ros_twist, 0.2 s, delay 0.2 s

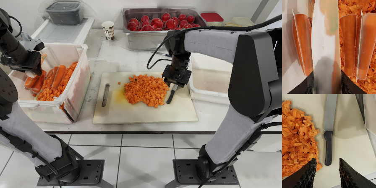R 324 -155 91, 11 -7 -99, -43 -90 2, 37. L 321 405 176, 21 11 -97, -4 -99 -12, 30. Camera -82 -2 562, 61 -1 -79, -1 -100 1

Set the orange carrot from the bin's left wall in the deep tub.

right_twist: {linear: {x: -0.007, y: -0.001, z: -0.062}, angular: {x: 0.00, y: 0.00, z: 0.00}}
right_gripper: {position: 0.036}
left_twist: {linear: {x: -0.002, y: 0.001, z: -0.035}, angular: {x: -0.02, y: -0.01, z: -0.01}}
left_gripper: {position: 0.000}
